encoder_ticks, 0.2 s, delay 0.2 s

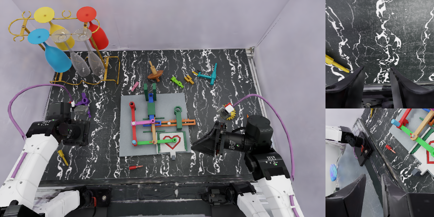R joints 5 49 38 -24 -65 21, 177 -129 234, 26 93 -27, 52 -37 -77, 24. L joints 4 77 53 -54 0 9, 224 325 92, 20 1 -98, -9 -100 -2, 38. Camera 73 -3 839, 37 -2 -93, -2 -100 1
2104,2610,2484,1770,1312,2282,24,2090,2928,2647,1436,2052,2150,38

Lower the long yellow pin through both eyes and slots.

2104,2610,2484,1770,1312,2282,24,2285,2912,2630,1467,2039,2099,37
